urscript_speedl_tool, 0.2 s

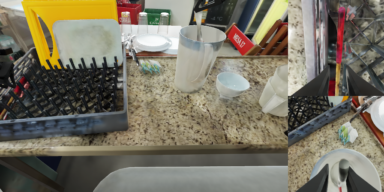R 177 123 526, -61 75 25, 44 5 90, 24. L -509 358 410, -11 98 18, 99 9 14, 24. Base. Camera 447, 0 71 71, 100 -1 0

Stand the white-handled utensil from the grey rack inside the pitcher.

speedl(in_tool([-0.091, 0.025, 0.097, 0.13, -0.03, 0.10]), a=5) # right
rq_move(255) # right
speedl(in_tool([0.006, 0.002, 0.000, 0.00, 0.01, 0.01]), a=5) # left
rq_move(187) # left
set_base([0.000, 0.000, 0.00])
